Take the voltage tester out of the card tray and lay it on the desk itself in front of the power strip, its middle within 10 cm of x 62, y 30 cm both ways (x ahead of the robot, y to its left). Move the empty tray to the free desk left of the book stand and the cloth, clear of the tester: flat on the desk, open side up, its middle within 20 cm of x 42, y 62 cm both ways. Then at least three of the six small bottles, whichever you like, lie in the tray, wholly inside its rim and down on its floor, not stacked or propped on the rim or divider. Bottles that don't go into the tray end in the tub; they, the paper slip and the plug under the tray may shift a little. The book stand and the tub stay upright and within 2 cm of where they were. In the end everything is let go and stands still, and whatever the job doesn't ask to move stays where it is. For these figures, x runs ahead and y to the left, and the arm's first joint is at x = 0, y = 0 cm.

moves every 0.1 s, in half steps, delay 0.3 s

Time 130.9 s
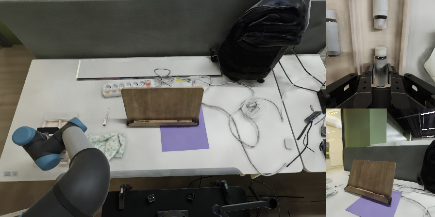C566 R366749298501600499600499503022

R497490501
R496490503
R496492503
R496494503
R499496502
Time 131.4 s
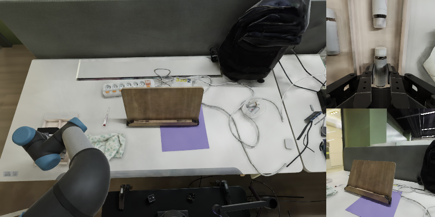C566 R366748298501600499600499503022

hold
hold
hold
R500502500500500500514
R500502500500500500509
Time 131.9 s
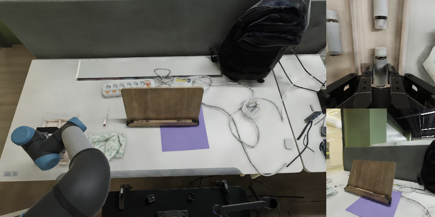C566 R366747298501600499600500503022

R500502500500500500509
R501502498500500500509
hold
hold
hold
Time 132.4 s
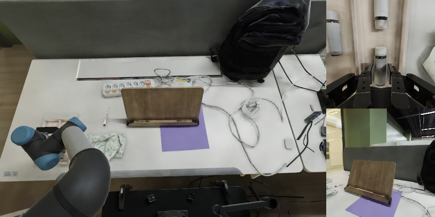C566 R366747298500600500600500503031

R501474498
R504406497
R509316491
R521238482
R519272483
R529262473
